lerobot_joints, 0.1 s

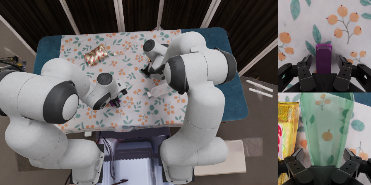R joints 2 30 5 -123 -55 148 78, 566 -223 27, 16 -38 -91, -92 -39 0, 85. L joints -1 9 -17 -164 20 172 -25, 318 109 29, 0 0 -100, -86 -52 0, 56. Camera -31 -43 1077, 36 0 -93, -2 -100 -1
{"right_j1.pos": 2.2, "right_j2.pos": 30.5, "right_j3.pos": 4.9, "right_j4.pos": -122.9, "right_j5.pos": -55.4, "right_j6.pos": 148.3, "right_j7.pos": 77.7, "right_grip.pos": 100, "left_j1.pos": -0.9, "left_j2.pos": 9.3, "left_j3.pos": -17.4, "left_j4.pos": -163.6, "left_j5.pos": 20.2, "left_j6.pos": 172.1, "left_j7.pos": -24.6, "left_grip.pos": 66}

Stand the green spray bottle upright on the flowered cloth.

{"right_j1.pos": 2.2, "right_j2.pos": 30.0, "right_j3.pos": 5.0, "right_j4.pos": -123.5, "right_j5.pos": -55.3, "right_j6.pos": 148.3, "right_j7.pos": 77.6, "right_grip.pos": 100, "left_j1.pos": -0.9, "left_j2.pos": 9.3, "left_j3.pos": -17.4, "left_j4.pos": -163.6, "left_j5.pos": 20.2, "left_j6.pos": 172.1, "left_j7.pos": -24.6, "left_grip.pos": 66}
